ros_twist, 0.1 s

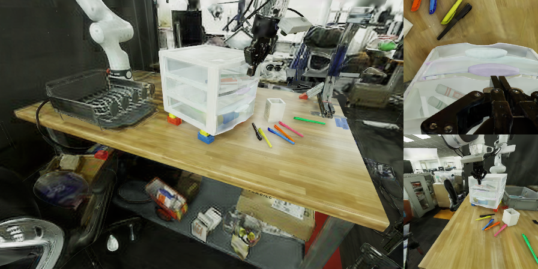R 698 68 271, 16 5 -99, -30 95 0, 0. Camera 180 530 445, 74 -39 -54, -46 -89 1

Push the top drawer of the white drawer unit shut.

twist: {linear: {x: 0.000, y: 0.000, z: 0.000}, angular: {x: 0.00, y: 0.00, z: 0.00}}
gripper: {position: 0.000}
